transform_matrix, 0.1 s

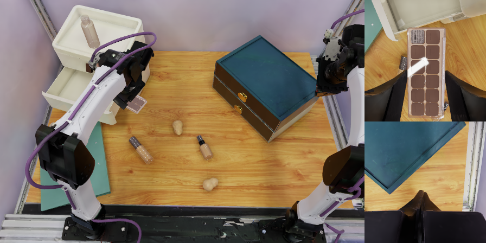R 363 -370 267, 48 -3 -88, -6 -100 0, 0. L 369 220 219, 40 40 -83, 82 -57 12, 53. Camera -155 30 960, 51 1 -86, 2 -100 0
right matrix: 0.877 -0.065 0.476 0.363 -0.059 -0.998 -0.028 -0.370 0.476 -0.003 -0.879 0.267; gripper: 0.000
left matrix: 0.419 0.815 0.401 0.369 0.723 -0.566 0.397 0.220 0.550 0.123 -0.826 0.219; gripper: 0.053

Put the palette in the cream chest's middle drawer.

right matrix: 0.878 -0.065 0.474 0.363 -0.059 -0.998 -0.028 -0.370 0.475 -0.003 -0.880 0.267
left matrix: 0.267 0.899 0.348 0.387 0.726 -0.425 0.541 0.274 0.634 0.108 -0.766 0.222; gripper: 0.046
